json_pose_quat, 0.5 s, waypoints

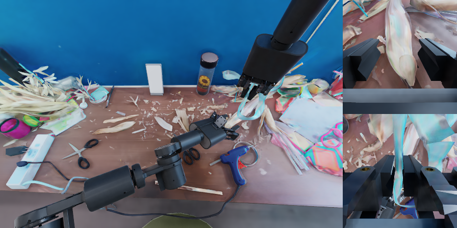R 578 -218 167, 18 -9 -98, -43 -90 0, 10. L 555 -202 18, 53 -72 -45, -80 -59 1, 50. Camera 244 6 541, 55 6 -83, 5 -100 -4
{"right": {"position": [0.578, -0.218, 0.167], "rotation": [0.024, 0.970, -0.219, 0.098], "gripper": 0.010}, "left": {"position": [0.555, -0.202, 0.018], "rotation": [0.238, 0.762, -0.383, 0.465], "gripper": 0.050}}

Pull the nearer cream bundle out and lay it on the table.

{"right": {"gripper": 0.005}, "left": {"position": [0.556, -0.203, 0.018], "rotation": [0.235, 0.761, -0.386, 0.465], "gripper": 0.037}}
